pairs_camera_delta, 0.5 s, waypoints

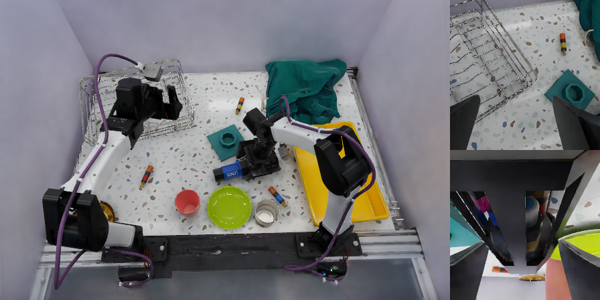R 70 62 1020, -17 52 84, 28 84 -47, 85. L -185 -149 920, 32 -52 79, 95 18 -26, 86. Camera 961, 0 -49 -87

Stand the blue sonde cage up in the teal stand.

R: position x=+1 y=+5 z=+8 rotation rx=-1.2 ry=+0.5 rz=-0.8 grip=+1 | L: position x=+0 y=+0 z=+0
